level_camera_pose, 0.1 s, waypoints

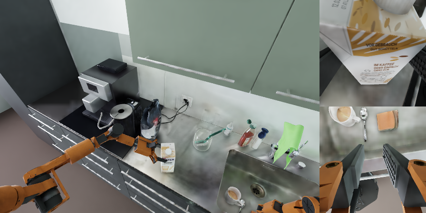R 459 815 182, 11 98 15, 79 1 -61, 27. L 31 773 464, 82 58 1, 2 -1 -100, 73. Base. Camera 1098, 0 66 75, 100 0 0
R615704295511598515579501439027 L508693366582558501502499400073 B500500500

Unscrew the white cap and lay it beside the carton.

R615704295511598514580500439028 L508695366582558501501500400072
